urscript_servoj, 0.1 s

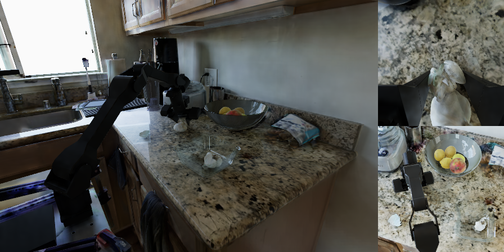R joints 29 144 125 -46 -2 -4, 510 286 23, 35 23 -91, 54 -84 -1, 46. Camera 17 -476 360, 53 77 -36, 82 -58 -3
servoj([0.5008, 2.5087, 2.1843, -0.8096, -0.0337, -0.0645])
rq_move(119)

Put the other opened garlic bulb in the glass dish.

servoj([0.5001, 2.5057, 2.1789, -0.8080, -0.0339, -0.0652])
rq_move(136)
